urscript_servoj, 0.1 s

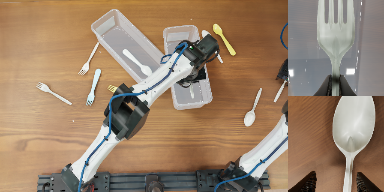R joints -36 131 104 -62 -1 -2, 354 -511 28, 2 1 -100, -57 -82 -2, 43. L joints -49 143 132 -67 1 -52, 359 -147 55, 11 -16 -98, 9 -98 17, 8. Camera 21 29 903, 31 0 -95, -2 -100 0
servoj([-0.6292, 2.2866, 1.8122, -1.0791, -0.0209, -0.0397]) # right
rq_move(136) # right
servoj([-0.8527, 2.5034, 2.3121, -1.1633, 0.0231, -0.9153]) # left
rq_move(234) # left

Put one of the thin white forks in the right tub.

servoj([-0.6408, 2.2951, 1.7639, -1.0443, -0.0043, -0.0425]) # right
rq_move(134) # right
servoj([-0.8561, 2.5017, 2.2699, -1.1236, 0.0040, -0.9221]) # left
rq_move(255) # left
